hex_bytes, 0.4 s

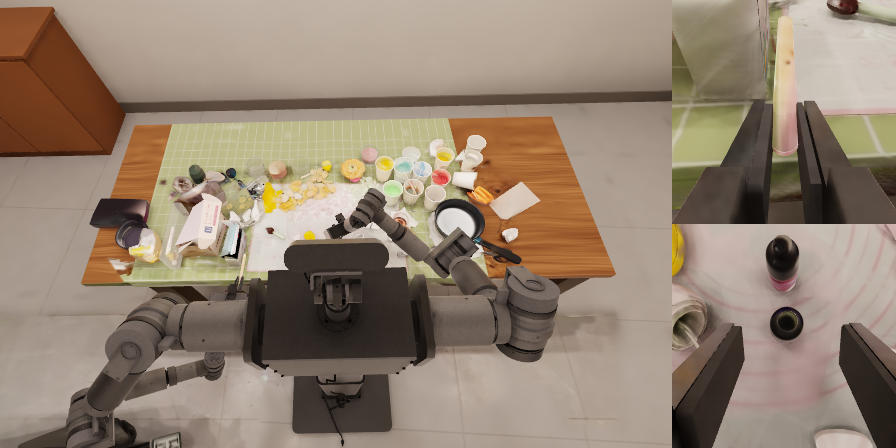R 0 1156 594, -18 92 34, 88 0 47, 36. L -365 1209 427, 4 38 93, 100 1 -4, 8. Camera 1255, -1 88 47, 100 2 0

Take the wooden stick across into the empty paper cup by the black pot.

8008008008008008008BF8EA83E7A0800800800EEE
